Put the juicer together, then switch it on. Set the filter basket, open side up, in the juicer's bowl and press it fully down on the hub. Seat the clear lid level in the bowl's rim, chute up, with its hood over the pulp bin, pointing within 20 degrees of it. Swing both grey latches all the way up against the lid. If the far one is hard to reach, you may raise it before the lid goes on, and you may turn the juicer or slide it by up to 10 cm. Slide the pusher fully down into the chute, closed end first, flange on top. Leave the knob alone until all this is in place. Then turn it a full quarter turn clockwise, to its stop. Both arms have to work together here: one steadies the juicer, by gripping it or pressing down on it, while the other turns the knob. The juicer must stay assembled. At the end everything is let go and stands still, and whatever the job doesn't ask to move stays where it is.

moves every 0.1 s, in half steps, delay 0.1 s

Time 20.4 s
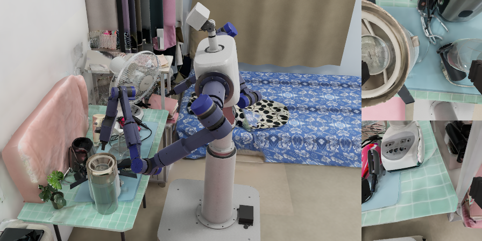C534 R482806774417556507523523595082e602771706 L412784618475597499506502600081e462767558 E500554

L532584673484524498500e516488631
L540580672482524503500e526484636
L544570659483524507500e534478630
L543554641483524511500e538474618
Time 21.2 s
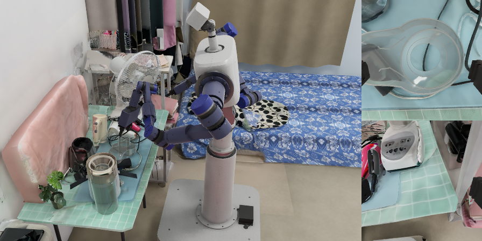C534 R482806774417556507523523594082e602771706 L425811678466593486534526590081e473760605 E500554

L501500504
hold
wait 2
L495530495e503508495
L485586482498496498500e513522490
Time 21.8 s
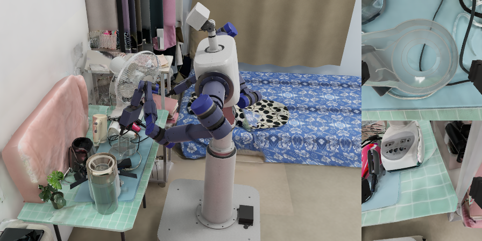C534 R483806774417556507523523594082e602771706 L425812680465593486535527590081e474759607 E500554

L484598476e515524490
L494550487e509514493
L499512496
hold
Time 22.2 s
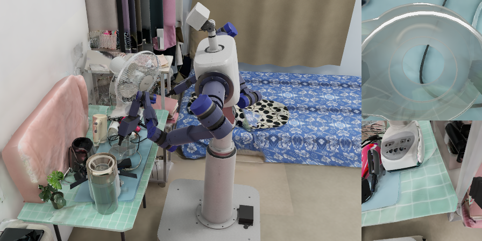C534 R483806774417556507523523594082e602771706 L423826676466593484534528590081e476762605 E500554

hold
hold
L500500500500500500471
L500500500500500500471
L500500500500500500482
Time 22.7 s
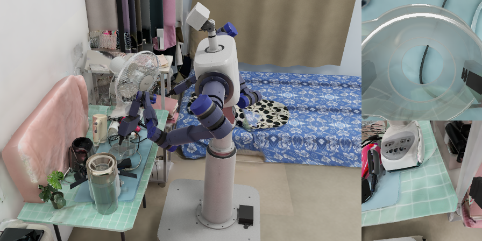C534 R483806774417556507523523594082e602771706 L423826676466593484534528590070e476762605 E500554

L500500500500500500486
L500500500500500500486
L500500500500500500486
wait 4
L500458500502498500490
L500414500
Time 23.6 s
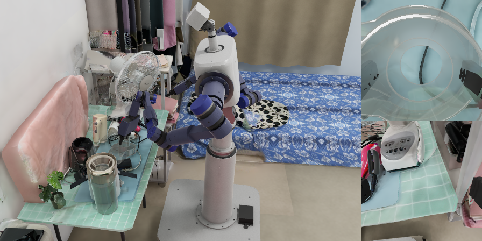C534 R483806774417556507523523594082e602771706 L423824676466593484534528590066e476762605 E500554

L498398500506494501490
L498398500510490502490
L498398502512490502490
L498398502512488500490
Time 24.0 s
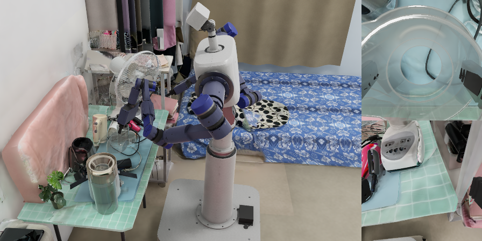C534 R483806774417556507523523594082e602771706 L423804676466593488529523593066e471758604 E500554

L499404490512488500490e468472491
L497410480512488502490e464476479
L489424455512488502490
L486432437514488502490
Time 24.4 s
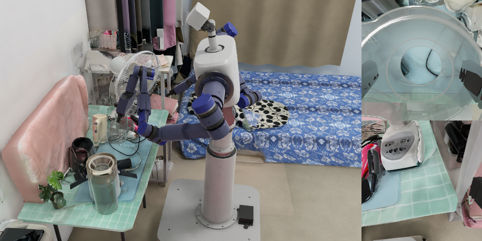C534 R483806774417556507523523594082e602771706 L423784673466594493520514597066e465754602 E500554

L484442423512486500490
L483446418512486500490
L483446416512488502490
L483448416512488502490e472500435
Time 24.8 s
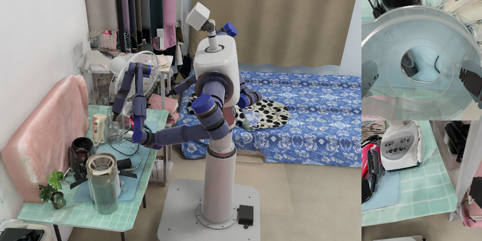C534 R483806774417556507523523594082e602771706 L420771657466594499510505599066e461755592 E500554

L490470451508492501490e480496459
L496492484
hold
hold
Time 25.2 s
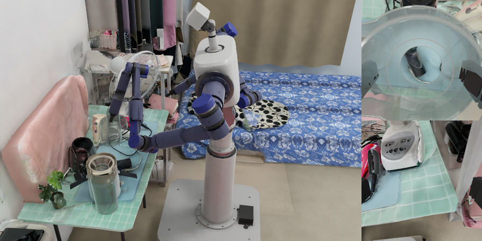C534 R482806774417556507523523595082e602771706 L418766648465594502505500600066e457755583 E500554

hold
L494502487500498500490e494498487
L478506451500492500490e482498450
L461512403500484500490e471494403
L455514363500476500490e469488363
L460514342500474500490e476480340
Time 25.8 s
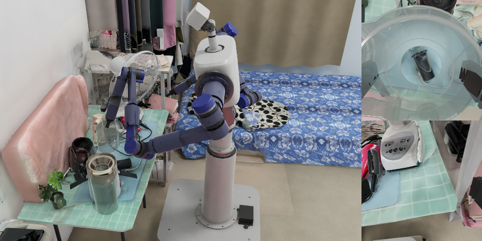C534 R483806774417556507523523594082e602771706 L413768635465594499497500600066e454754570 E500554

L473510336500474500490e489474336
L486508346498476500490e503472350
L497506375498480498490e510472379
L502502423498488498490e509482426
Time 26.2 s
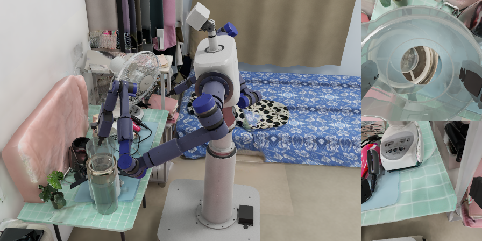C534 R483806774417556507523523594082e602771706 L408769604466594493479500598066e452750541 E500554

L501500469e506492471
L501500494
hold
hold
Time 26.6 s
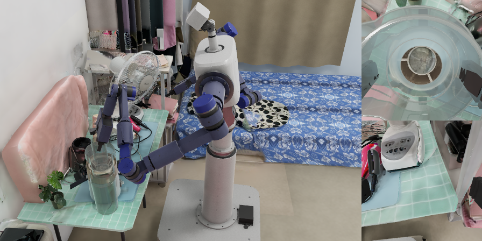C534 R482806774417556507523523595082e602771706 L409770596467594491475501597066e453747532 E500554

hold
L498522500e507508491
L496558501500502502490e519518479
L498566498e521520477
L500534498e510510488
L500508498
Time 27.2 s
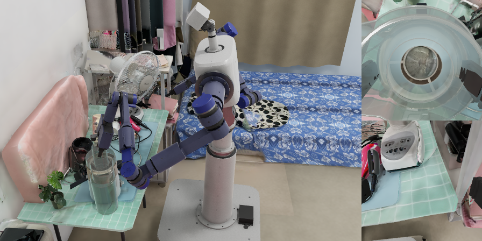C534 R482806774417556507523523594082e602771706 L408779597466594491477500597066e456750529 E500554

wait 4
L500504500
L500506500
L500506500
L500506500
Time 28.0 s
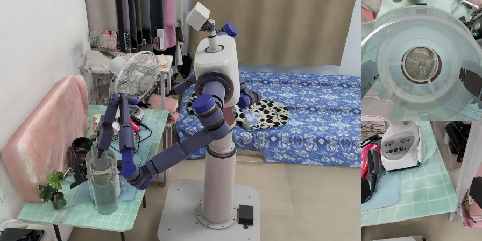C534 R482806774417556507523523594082e602771706 L408779596466594492476500597066e456750529 E500554

L500506500
L500506500
L500506500
L500508500
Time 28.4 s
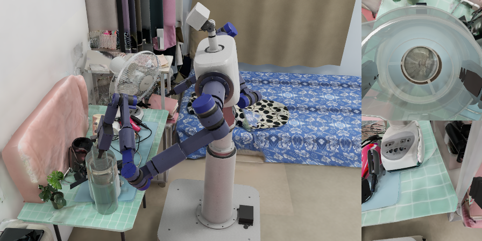C534 R482806774417556507523523594082e602771706 L408780597466594492477500597066e457751529 E500554

L500508500
L500508500
L500506500
L500506500
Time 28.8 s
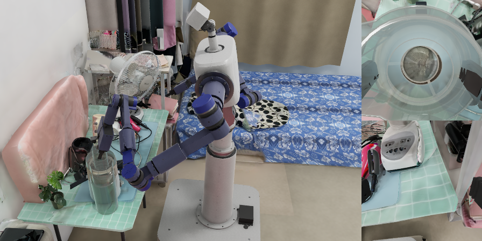C534 R482806774417556507523523594082e602771706 L408781597466594492477500597066e457751528 E500554

L500506500
L500508500
L500508500
L500506500
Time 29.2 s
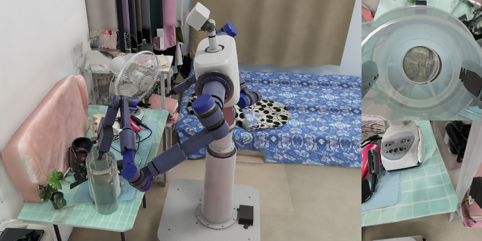C534 R482806774417556507523523594082e602771706 L408783597466594492477500597066e457752528 E500554

L500506500
L500506500
L500506500
L500508500
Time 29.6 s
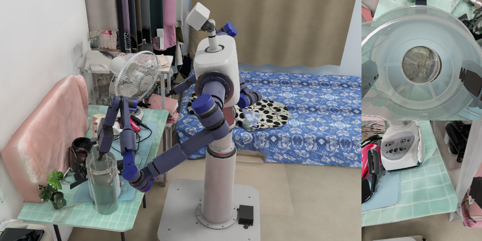C534 R482806774417556507523523594082e602771706 L408783597466594492477500597066e458752528 E500554

L500508500
L500508498
L500500500
L500500500
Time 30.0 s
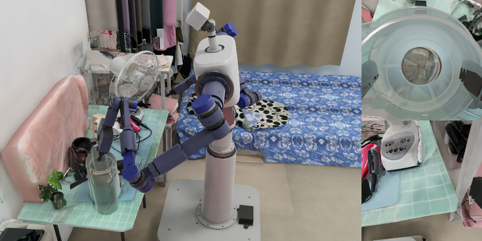C534 R482806774417556507523523594082e602771706 L408784597465593492476499597066e458752528 E500554

hold
hold
hold
L502502500500500500516
L500500500500500500516
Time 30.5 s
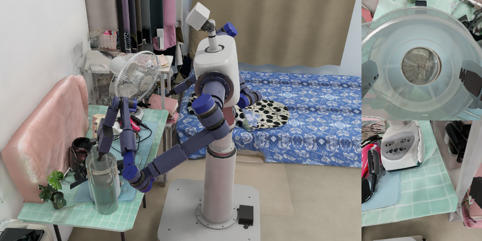C534 R482806774417556507523523594082e602771706 L408784597465593492476500597069e458752528 E500554

L500480500500500500510
L500460500
L500438500
L500424500
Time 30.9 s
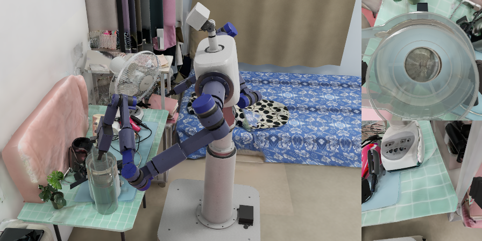C534 R482806774417556507523523594082e602771706 L408779596466594491476500597081e456750529 E500554

L498452502
L498486502
hold
hold
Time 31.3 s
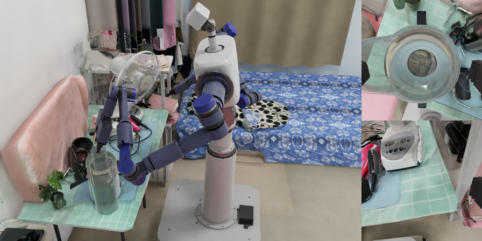C534 R483806774417556507523523594082e602771706 L408771596465593492476500597081e453746530 E500554

hold
L480486487516502498460
L461470471529502494460
L454464463533500493460
L454464465535502493460
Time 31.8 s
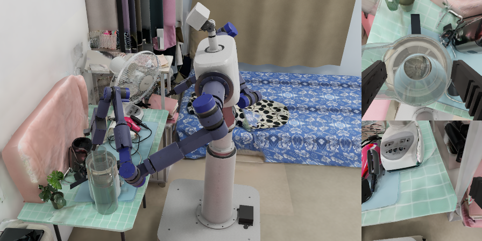C534 R483806774417556507523523594082e602771706 L402767594468595505478487597046e455746524 E500554

L452464463535500493461
L451462461535500493476
L447458458536500495492
L442454454534498497500
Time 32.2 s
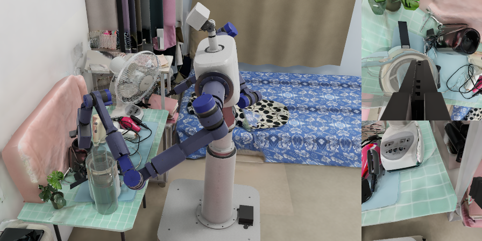C534 R483806774417556507523523594082e602771706 L392759586473591530478463590000e459746516 E500554

L465474473520498497500
L491492491
hold
hold
